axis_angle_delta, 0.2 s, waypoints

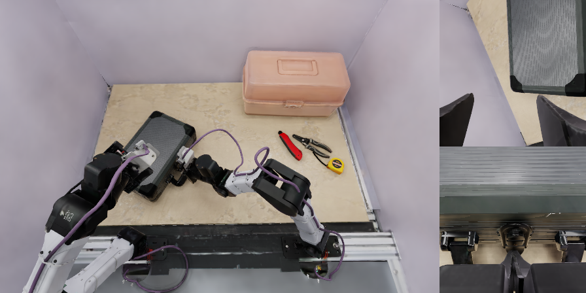R 291 167 38, 44 82 -36, 88 -47 0, 0. L 208 296 290, 83 2 -56, -42 -65 -63, 73. Camera -83 7 925, 47 0 -88, -1 -100 -1

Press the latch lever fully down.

left position: 0.0 0.0 0.0; rotation: 0.94 -0.28 -0.18 0.1; gripper: 7.2
